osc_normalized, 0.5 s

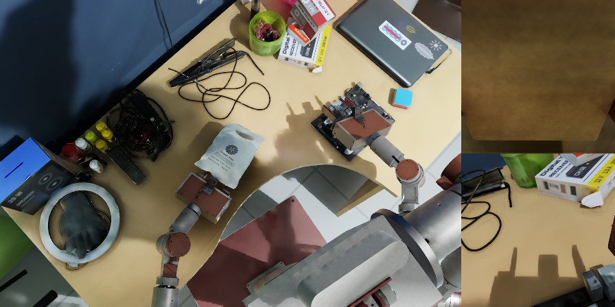R 397 -416 151, 94 2 -34, -9 -95 -31, 84. L 428 -25 52, 39 -89 -23, -91 -40 0, 64. Camera 127 151 1406, 24 -16 -96, -53 -85 1

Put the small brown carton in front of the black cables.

[0.000, 0.000, 0.000, 0.000, 0.000, 0.000, -1.00, 0.012, 0.146, 0.004, 0.003, 0.006, 0.049, 0.43]
